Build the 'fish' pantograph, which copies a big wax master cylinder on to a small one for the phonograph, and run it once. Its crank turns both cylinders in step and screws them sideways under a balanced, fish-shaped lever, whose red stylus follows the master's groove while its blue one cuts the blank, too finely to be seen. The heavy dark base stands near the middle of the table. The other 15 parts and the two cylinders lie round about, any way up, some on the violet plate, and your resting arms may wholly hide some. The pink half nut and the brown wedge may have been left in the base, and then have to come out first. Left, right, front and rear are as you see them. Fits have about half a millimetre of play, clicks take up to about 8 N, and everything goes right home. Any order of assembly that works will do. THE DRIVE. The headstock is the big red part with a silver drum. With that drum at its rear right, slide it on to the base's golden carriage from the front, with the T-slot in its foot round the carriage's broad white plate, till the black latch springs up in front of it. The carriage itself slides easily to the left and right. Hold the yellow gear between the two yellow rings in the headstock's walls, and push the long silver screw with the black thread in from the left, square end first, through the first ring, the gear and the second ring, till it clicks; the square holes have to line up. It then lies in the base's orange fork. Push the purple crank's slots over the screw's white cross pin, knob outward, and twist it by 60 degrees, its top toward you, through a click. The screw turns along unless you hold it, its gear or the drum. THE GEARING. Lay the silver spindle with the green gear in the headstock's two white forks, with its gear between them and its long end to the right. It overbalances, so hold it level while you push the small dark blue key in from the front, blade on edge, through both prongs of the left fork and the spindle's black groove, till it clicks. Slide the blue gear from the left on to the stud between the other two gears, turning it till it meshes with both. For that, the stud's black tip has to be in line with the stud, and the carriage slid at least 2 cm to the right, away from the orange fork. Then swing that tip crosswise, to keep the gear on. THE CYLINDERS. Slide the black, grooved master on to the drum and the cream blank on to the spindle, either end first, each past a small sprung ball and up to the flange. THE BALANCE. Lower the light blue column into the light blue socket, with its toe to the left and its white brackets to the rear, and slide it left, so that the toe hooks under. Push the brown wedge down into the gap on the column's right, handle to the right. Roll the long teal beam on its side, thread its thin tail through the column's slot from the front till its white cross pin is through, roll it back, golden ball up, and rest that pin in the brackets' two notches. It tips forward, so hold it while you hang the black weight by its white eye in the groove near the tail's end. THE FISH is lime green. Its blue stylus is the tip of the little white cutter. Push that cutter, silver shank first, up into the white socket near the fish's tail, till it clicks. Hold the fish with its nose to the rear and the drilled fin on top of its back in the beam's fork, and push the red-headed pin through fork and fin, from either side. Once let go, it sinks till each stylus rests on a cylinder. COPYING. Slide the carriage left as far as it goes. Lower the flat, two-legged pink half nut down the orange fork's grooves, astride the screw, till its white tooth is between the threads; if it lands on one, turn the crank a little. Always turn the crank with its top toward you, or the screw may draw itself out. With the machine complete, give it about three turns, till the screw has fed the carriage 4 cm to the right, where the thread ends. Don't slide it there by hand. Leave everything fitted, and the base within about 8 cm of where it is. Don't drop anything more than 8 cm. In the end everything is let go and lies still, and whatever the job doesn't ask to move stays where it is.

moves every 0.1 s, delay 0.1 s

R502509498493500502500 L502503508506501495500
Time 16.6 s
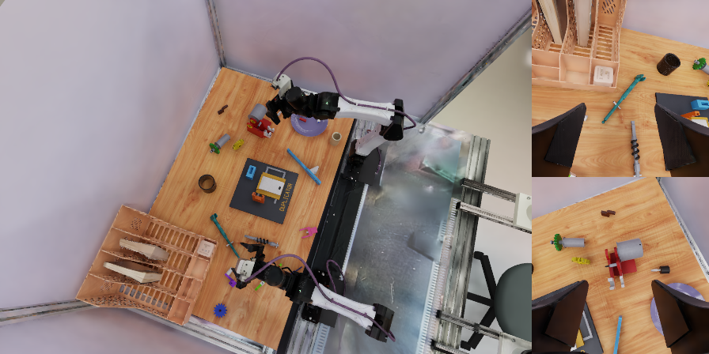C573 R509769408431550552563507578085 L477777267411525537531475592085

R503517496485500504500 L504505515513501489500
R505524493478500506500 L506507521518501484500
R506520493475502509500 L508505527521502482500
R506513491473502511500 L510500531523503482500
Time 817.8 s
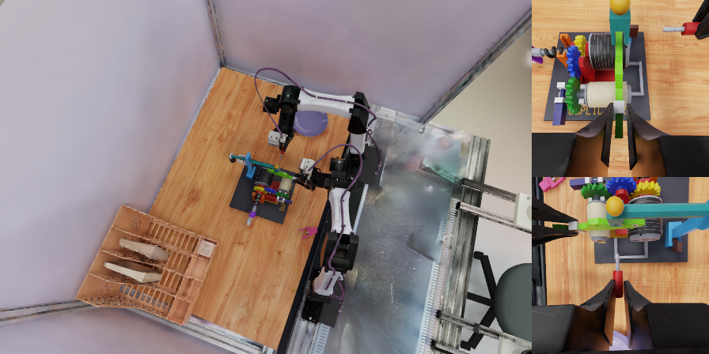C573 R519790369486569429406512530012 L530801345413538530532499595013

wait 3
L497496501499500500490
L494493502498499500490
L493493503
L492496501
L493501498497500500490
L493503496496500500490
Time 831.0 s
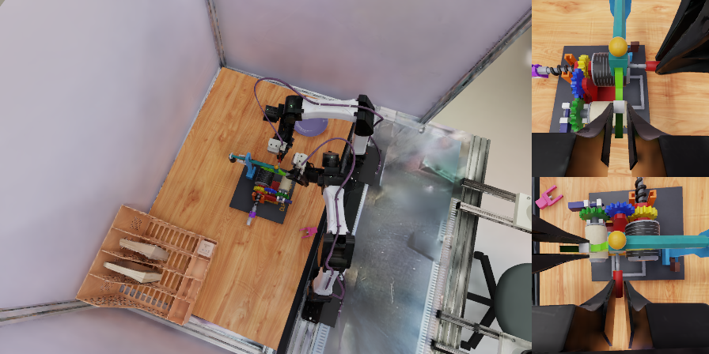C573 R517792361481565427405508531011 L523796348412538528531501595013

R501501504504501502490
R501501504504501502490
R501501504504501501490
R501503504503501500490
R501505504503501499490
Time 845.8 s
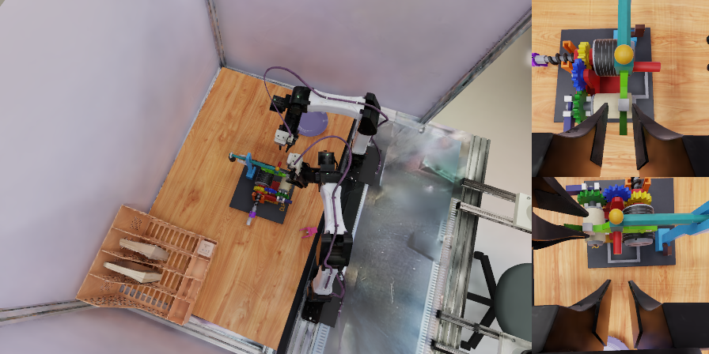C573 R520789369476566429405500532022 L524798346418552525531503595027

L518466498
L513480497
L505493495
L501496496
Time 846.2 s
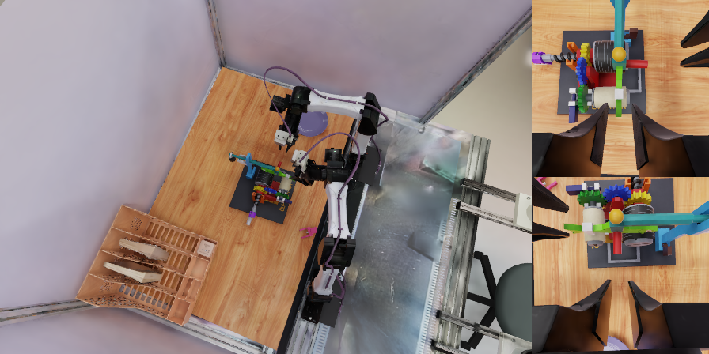C573 R520789369476566429405500532022 L528790346419553527532501595027

L501495499
L501495501
L501494502
L501494502
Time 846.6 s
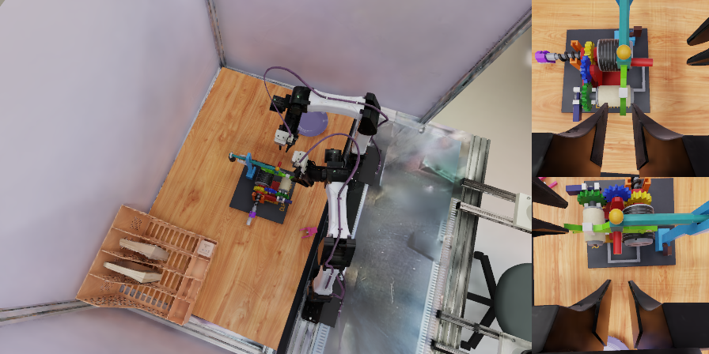C573 R520789369476566429405500532022 L528790344419553525531502595027

L502496502
L501498501
hold
hold
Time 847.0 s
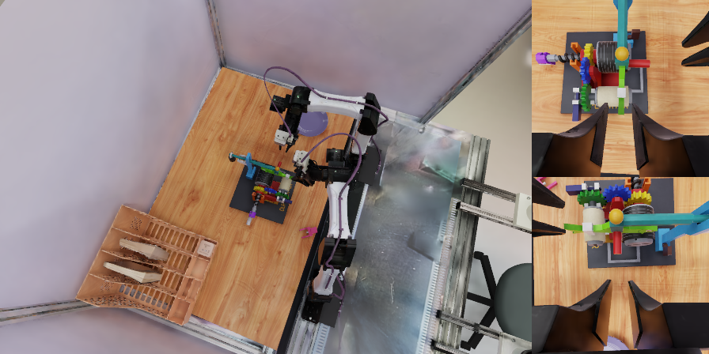C573 R520789369476566429405500532022 L529788345418551526531502595027

hold
L489497490503497496500
L479493480505495492500
L470490470507493489500
L474489473507494489500
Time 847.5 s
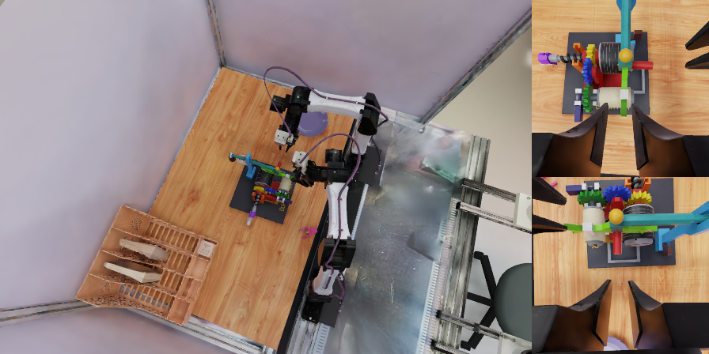C573 R520789369476566429405500532022 L526788343418552525529501596027

L478488472510495487500
L483493473510497486500
L482499466510497484500
L485499475509497486500
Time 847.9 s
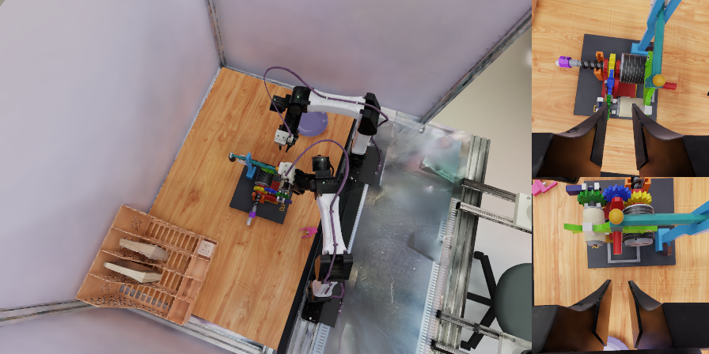C573 R520789369476566429405500532022 L517783333421557522521492597027

L487497474511497486500
L491499473512498486500
L490503465513498484500
L485500462518497484500
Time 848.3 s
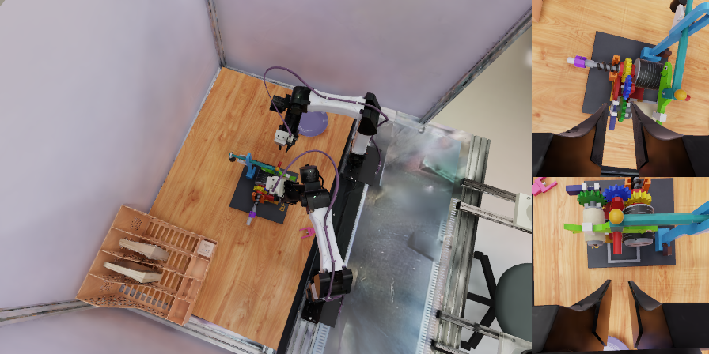C573 R520789369476566429405500532022 L511781323425563522514483598027

L484498464522496485500
L490502476519499487500
L488505483521500487500
L484508486523500487500
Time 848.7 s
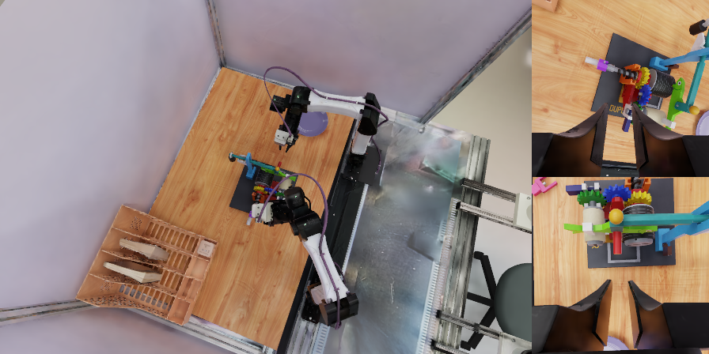C573 R520789369476566429405500532022 L504779308430567525501466594027

L479512485526500487500
L475508485529500489500
L476502490532503493500
L479499494531506497500
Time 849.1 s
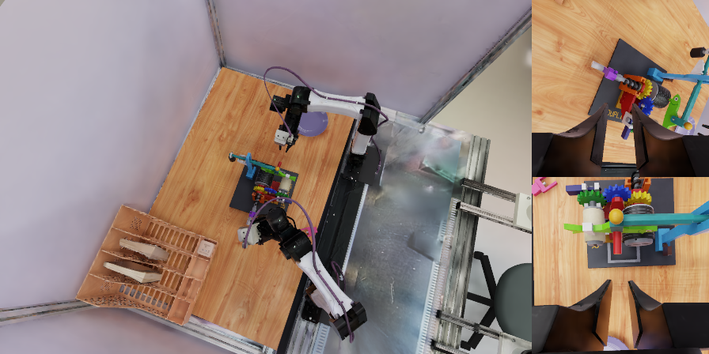C573 R520789369476566429405500532022 L495783298434569531486449585027

L486496500526508500500
L491491503523510504500
L494489504520510505500
L495491501518509506500
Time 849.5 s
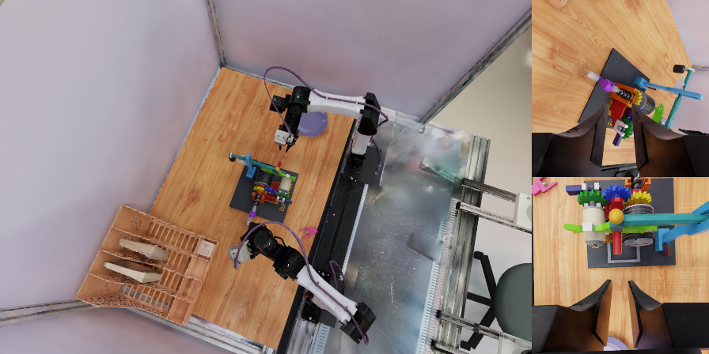C573 R520789369476566429405500532022 L488784292435563542481433572027

L495491500515508506500
L498492502513509507500
L500492503511509507500
L501494502510509507500
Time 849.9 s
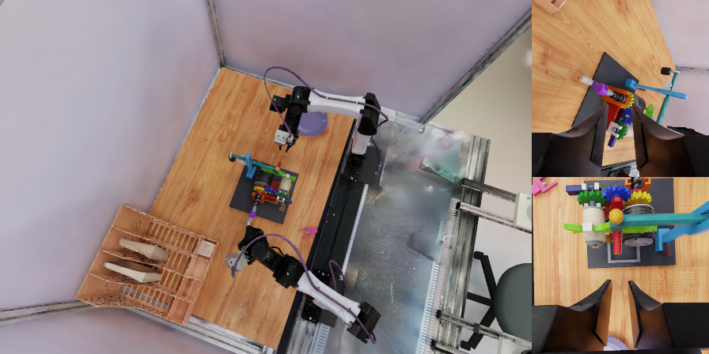C573 R520789369476566429405500532022 L485783289433557548482425564027

L500493501509508506500
L500494500509508507500
L501495501508508506500
L503496504506508506500
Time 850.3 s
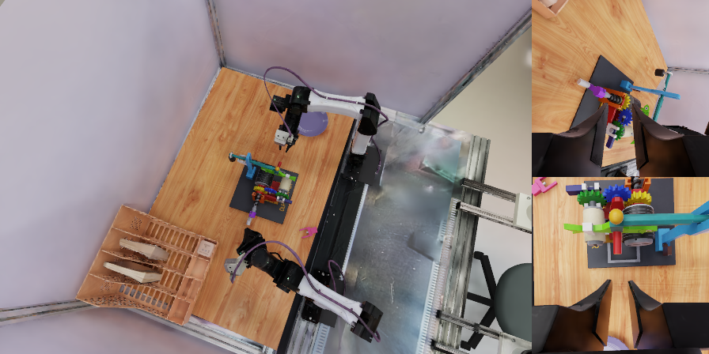C573 R520789369476566429405500532022 L484782286432552551484421559027

L504495506505509505500
L504495508504508505500
L504496507504508505500
L504497506504507505500
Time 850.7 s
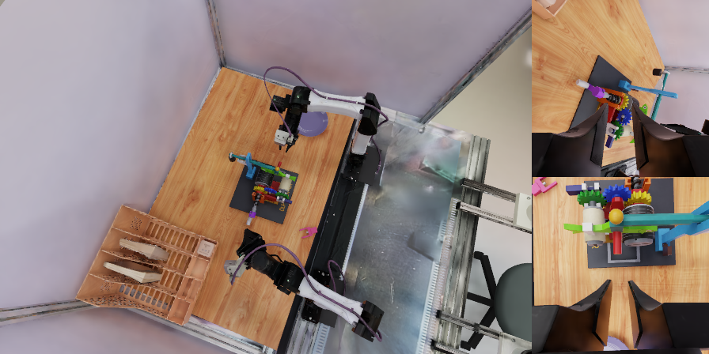C573 R520789369476566429405500532022 L484782286432551552485420558027

L504497506504507505500
L504497506503507504500
L502495505502505503500
L501495504502504503500
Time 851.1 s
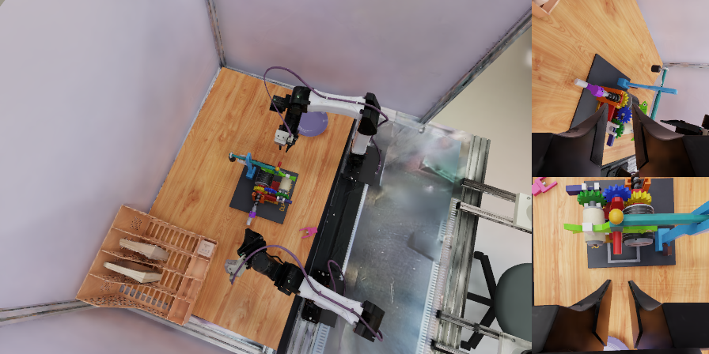C573 R520789369476566429405500532022 L485782287433548556489419557027

L501498502
hold
hold
hold
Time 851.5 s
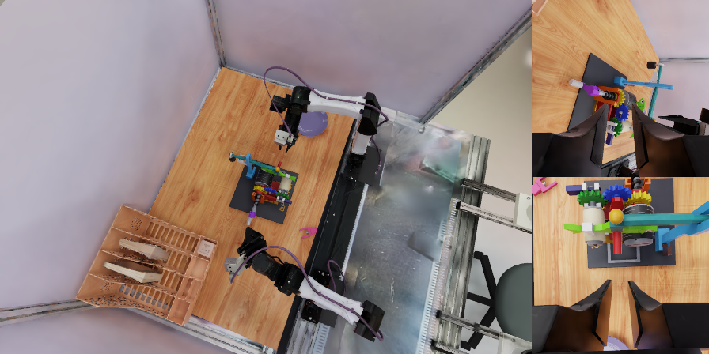C573 R520789369476566429405500532022 L485781288433545559493417556027

L500502499
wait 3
R487481496502500501532
R474463492504501502532
R466448484505502501523
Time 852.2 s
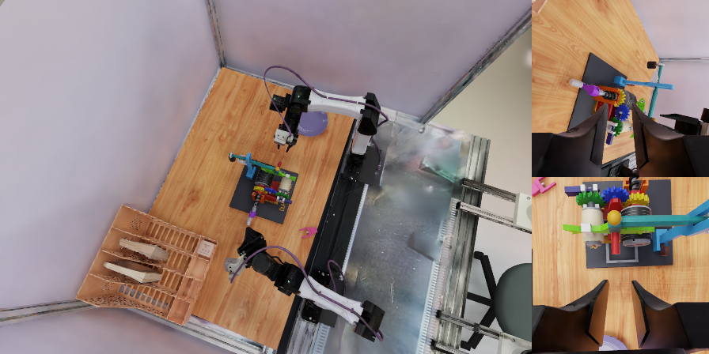C573 R518785369473566430405496532042 L485781288433545559493417556027

R469452475505504496500
R485477466505508486500
R497497461506512479500
R504511464506513476500
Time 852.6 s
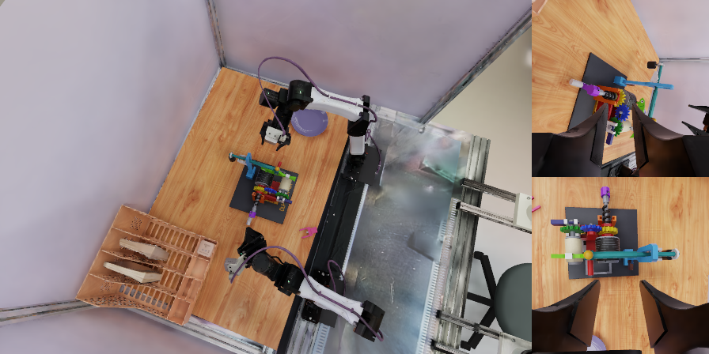C573 R506766361468567433406486532054 L485781288433546559493417556027

R507522467507515476500
R508531470508516476500
R509535475509515478500
R510537473509516479500
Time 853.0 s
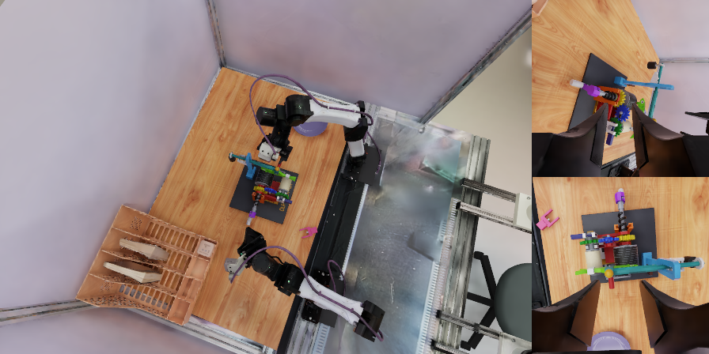C573 R510767348475576439408501539054 L485781288433546559493417556027

R509539472510517481500
R508539473511517483500
R510537471511518486500
R511534470511519489500
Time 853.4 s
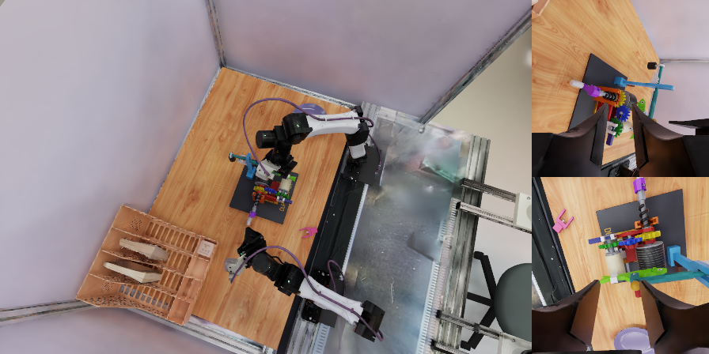C573 R515775338483584448414513549054 L485781287433546559493417556027

R512534470512519491500
R514528470512520494500
R515523470511521497500
R516523471511522498500
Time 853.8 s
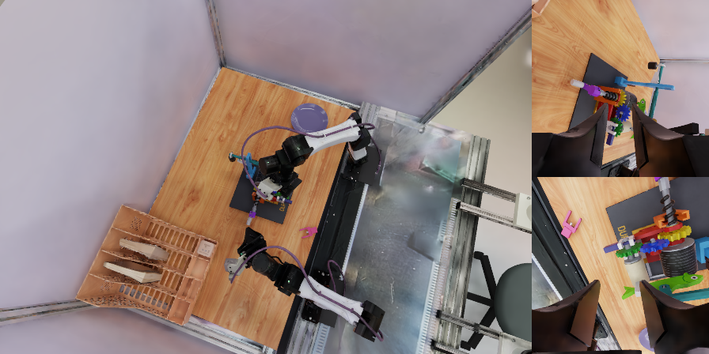C573 R522785328488591460422517561054 L485781287433546559493418556027

R509517481508518500500
R510518481508518502500
R512520480508519503500
R518523476509520504500
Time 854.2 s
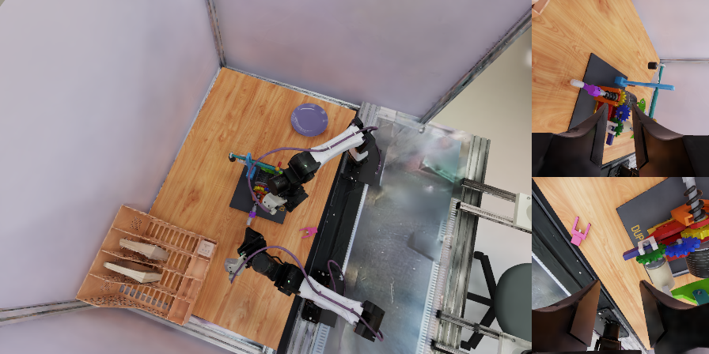C573 R528790319486594469432514572054 L485781287433546559492418556027

R514517479506516504500
R513518479505517506500
R512519481504519508500
R516523479505521509500
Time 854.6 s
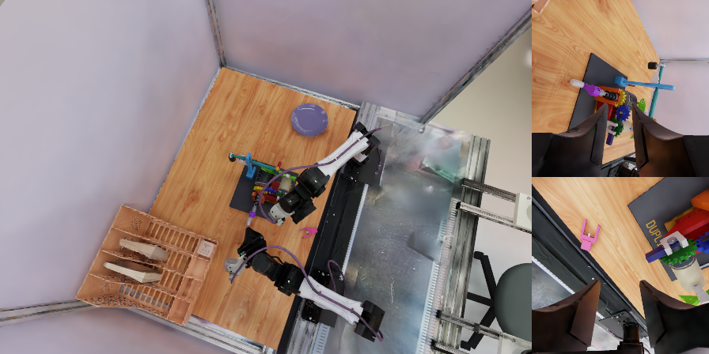C573 R535795312483596476440509580054 L485781287433546559492418556027

R512518481503517508500
R508522480502517510500
R503527482501519511500
R504535480501521512500
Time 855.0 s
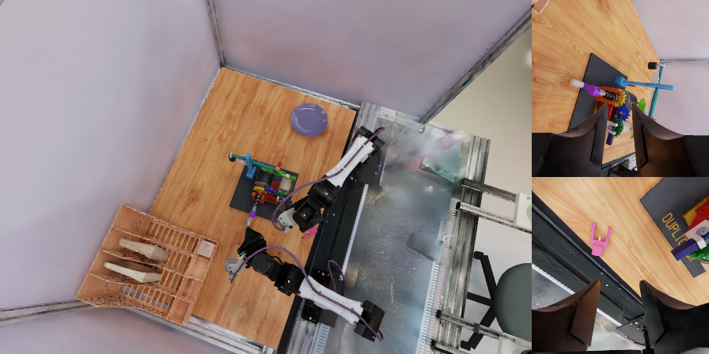C573 R542801305476595482450504586054 L485781287433546559492418556027

R502526483500517511500
R497525483499515512500
R491526486498515512500
R491529488499514511500
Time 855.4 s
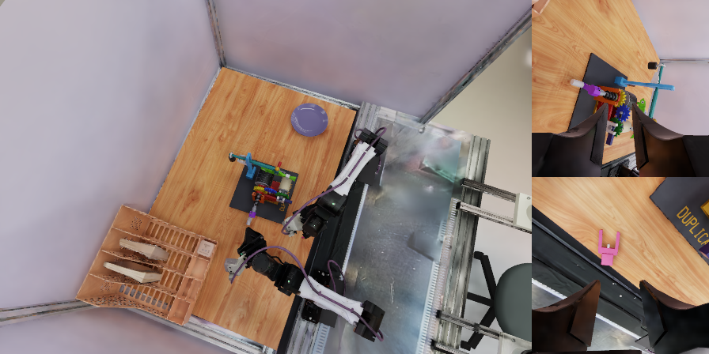C573 R546809300469594485460502592054 L485781287433546559492418556027

R493529490500512510500
R493521491500509508500
R493522494501508507500
R493523497502508506500
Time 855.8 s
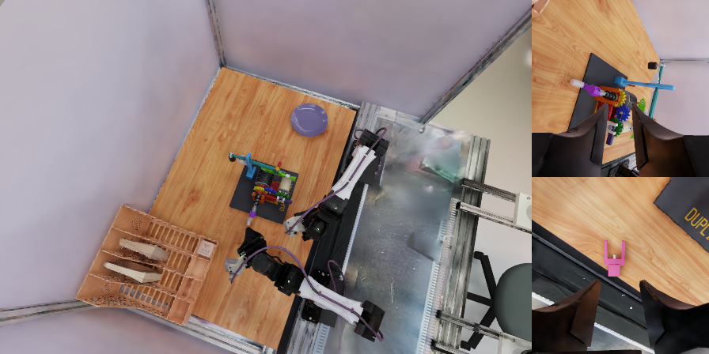C573 R546813296462591484468503595054 L485781287433546559492418556027

R495526499503507506500
R497526499503506506500
R497525499503506506500
R496523499503506506500
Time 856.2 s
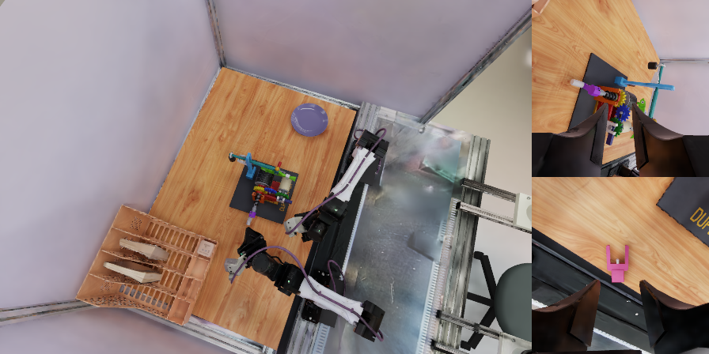C573 R546816295460590484472504596054 L485781287433546559492418556027

R495522499503506506500
R495521501503505505500
R495519503504504504500
R496516504504504504500
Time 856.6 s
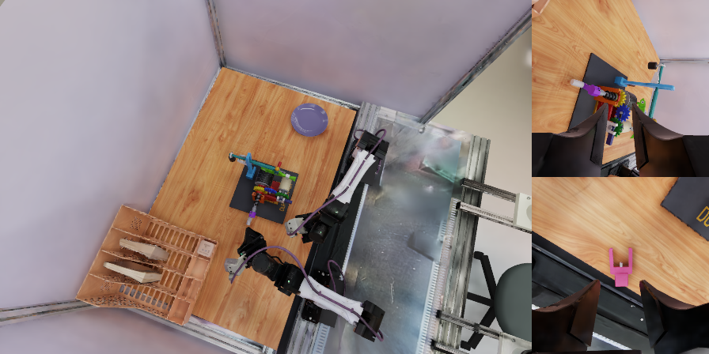C573 R546818294458589484474505596054 L485781287433546559492418556027

R496515504505503504500
R496515505505503504500
R496515505505503504500
R497514504505503503500
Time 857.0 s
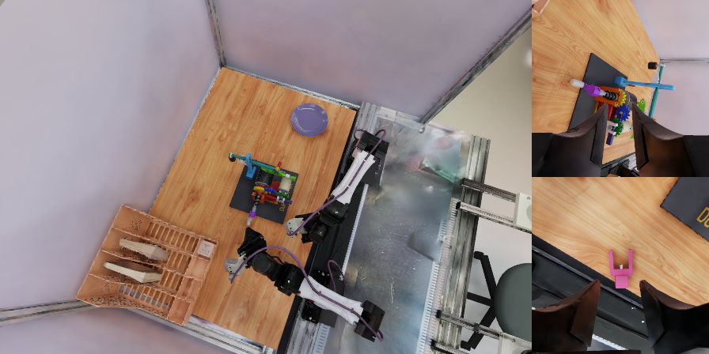C573 R545819294456589485475504597054 L485781287433546559492418556027

R497508503503502502500
R497502501
R498499501
hold
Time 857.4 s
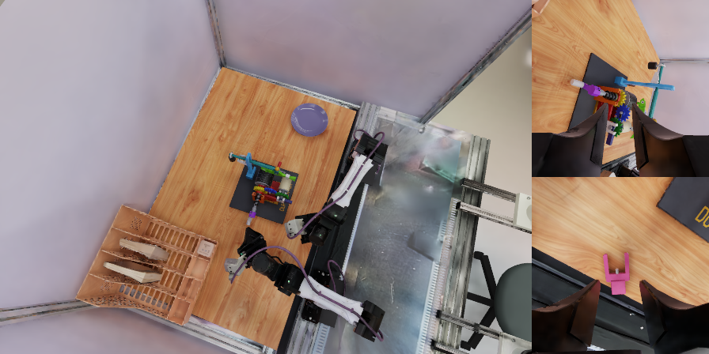C573 R545823295454588489477500597054 L485781287433546559492418556027

hold
R501498500
R501498500
R501498500
R501498500
R501498500
R501498500
R501498500
R500507500500498500500
R500515499500497500500
R500520499500496500500
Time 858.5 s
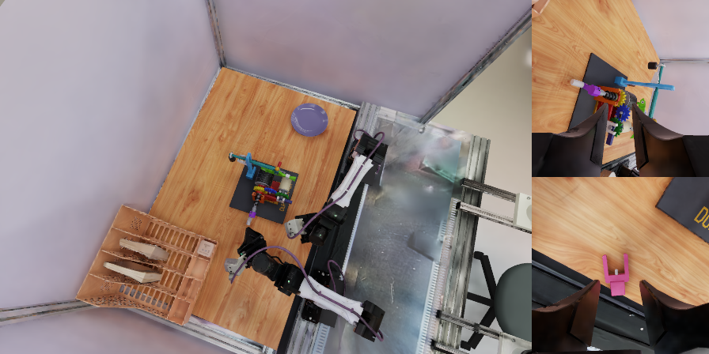C573 R545824295454588489477500597054 L485781287433546559492418556027

R499520497499496500500
R497518495499496500500
R497517494499496499500
R498516494500496499500
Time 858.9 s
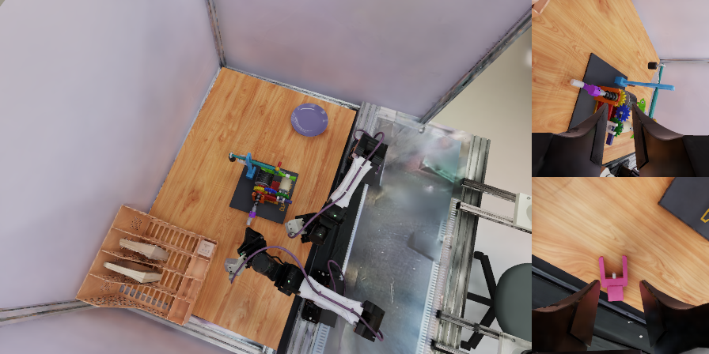C573 R545827296453588488475500597054 L485781287433546559492418556027

R500517496501497498500
R501518497501497498500
R500519498501497498500
R500519498501497498500
